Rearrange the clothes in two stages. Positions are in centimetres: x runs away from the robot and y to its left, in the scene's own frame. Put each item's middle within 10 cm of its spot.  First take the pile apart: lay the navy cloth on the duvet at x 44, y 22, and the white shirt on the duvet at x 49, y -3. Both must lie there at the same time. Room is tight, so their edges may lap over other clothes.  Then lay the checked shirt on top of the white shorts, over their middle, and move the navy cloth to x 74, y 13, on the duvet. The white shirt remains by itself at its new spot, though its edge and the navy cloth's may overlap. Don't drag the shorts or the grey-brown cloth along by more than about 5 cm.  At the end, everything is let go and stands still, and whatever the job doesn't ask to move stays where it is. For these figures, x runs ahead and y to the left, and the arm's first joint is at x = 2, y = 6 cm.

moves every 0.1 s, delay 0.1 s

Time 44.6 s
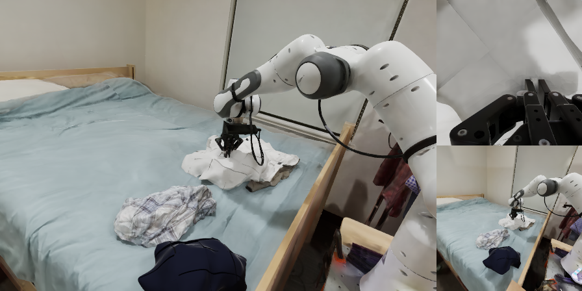C524 R524628500499600501406499466009e572511401

R502516501
R502516501
R502515501
R502515501
R502515501
R502515501
R502515501
R502515501
R502515501
R502515501
R502515501
R502515501
R502508501
R502501501
R502495501
R502488500
R502479500
R503470499
R504461498
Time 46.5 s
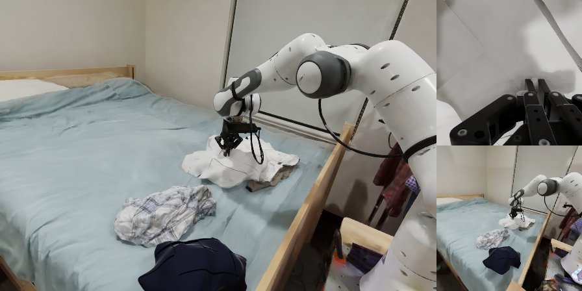C524 R523624501498600502406499466009e573510401

R506455496498498498490
R507450495498498497490
R508446494498498497490
R508442494499498497490
R508440495499498496490
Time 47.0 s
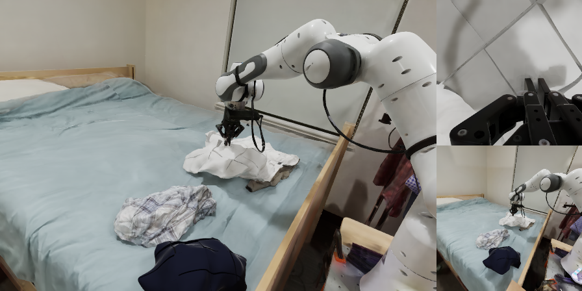C524 R522609501496600501406497466009e575503398

R508437495499498496490
R508436495499498496490
R508436495499499496490
R508437495500499496490
R508438496500500496490
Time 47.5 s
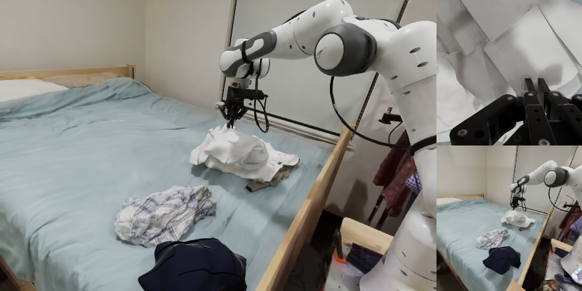C524 R523589501496600501406496465009e578497395

R507439496500500496490
R507441496500500495490
R507443497500501495490
R506449497500501495490
R506454498500501496490
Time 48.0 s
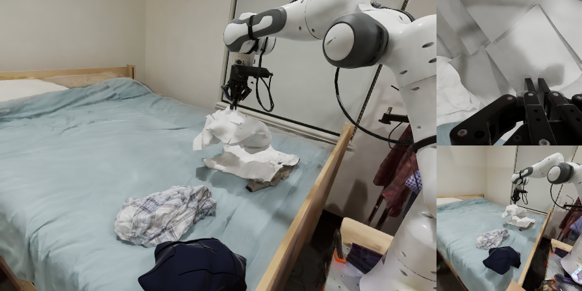C524 R523567500496600501407496464009e581492393

R506469499500501496490
R506481499500501496490
R507491500500502496490
R507495499499502496490
R507496500499502496490
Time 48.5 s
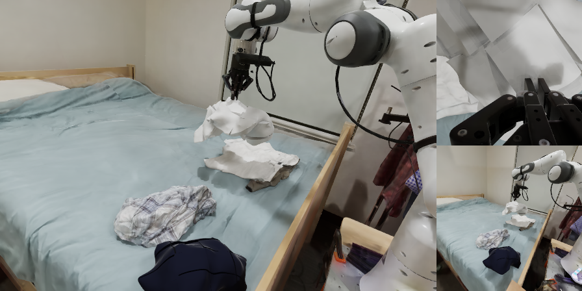C524 R523560499496600501407496463009e581492392

R507496500500501496490
R505496502500501497490
R502498502
hold
hold
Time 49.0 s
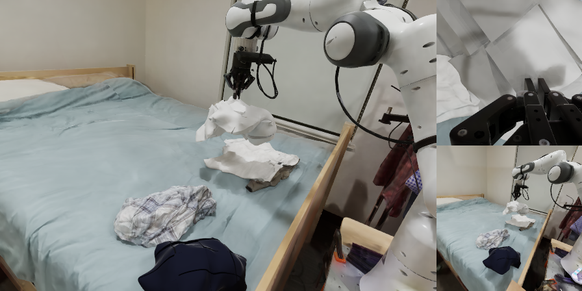C524 R525558499499600500406499465009e581492393

hold
hold
hold
hold
R500499499
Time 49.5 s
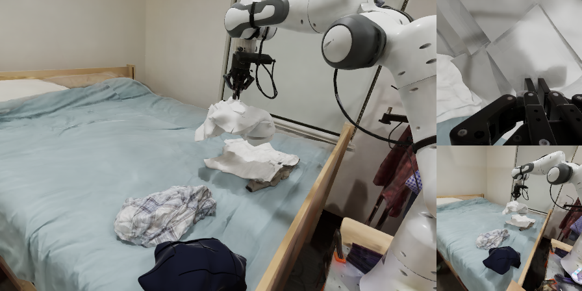C524 R524559500499600500406499465009e581493393

R501499499
hold
hold
hold
hold
